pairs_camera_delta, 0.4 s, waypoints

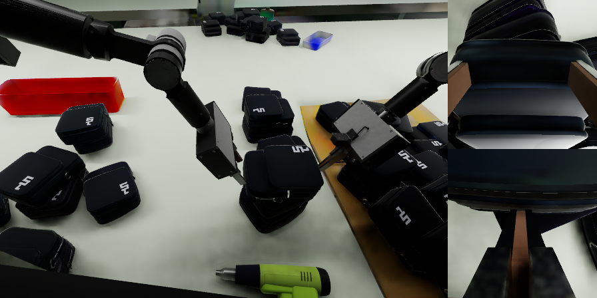R 254 43 545, -52 66 54, -8 -67 74, 0. L 39 50 526, 46 58 68, -7 -73 68, 61. Base. Head 6 47. Camera 612, 0 -68 -73

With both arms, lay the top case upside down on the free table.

R: position x=+0 y=+6 z=+7 rotation rx=+0.0 ry=+0.6 rz=-0.2 | L: position x=+0 y=+5 z=+5 rotation rx=+0.0 ry=+0.0 rz=+0.2 grip=-1 | base forward=+0 left=+0 turn_left=+0.0 | head pan=-0.3 tilt=-0.5
